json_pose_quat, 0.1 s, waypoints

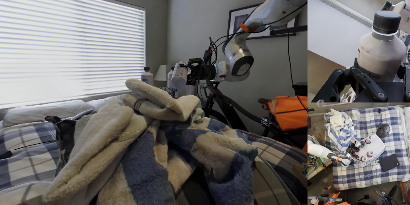R 574 -369 430, 90 44 1, 21 -41 -89, 66. Camera 439 432 479, 30 -92 -24, -95 -31 1
{"arm": {"position": [0.574, -0.369, 0.430], "rotation": [0.498, -0.666, 0.222, -0.509], "gripper": 0.066}}

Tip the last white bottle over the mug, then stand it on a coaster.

{"arm": {"position": [0.545, -0.410, 0.420], "rotation": [0.235, -0.783, -0.062, -0.572], "gripper": 0.025}}
